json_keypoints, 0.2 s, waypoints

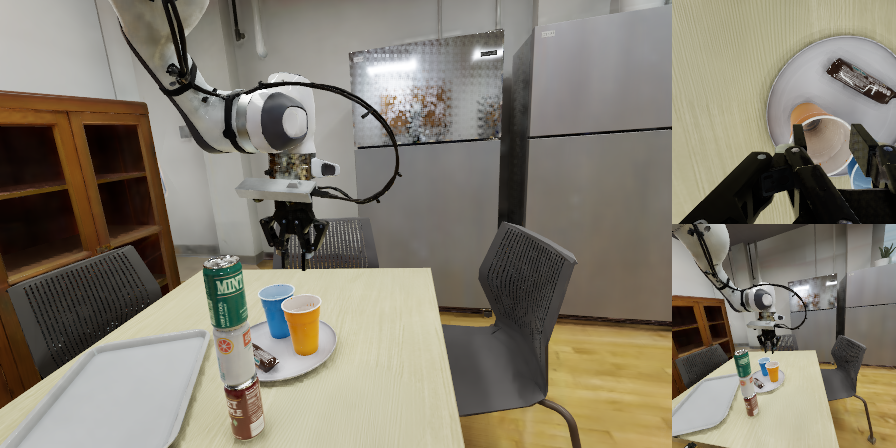R 599 -38 248, 0 8 -100, 1 100 8, 38. Camera -16 -327 485, 93 30 -24, 28 -96 -8
{"arm": {"points": [599.3, -47.7, 367.8, 598.6, -66.6, 245.8, 599.0, -9.1, 250.6]}}

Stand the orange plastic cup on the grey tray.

{"arm": {"points": [634.8, -60.6, 344.0, 635.6, -77.0, 221.6, 634.4, -19.0, 227.7]}}
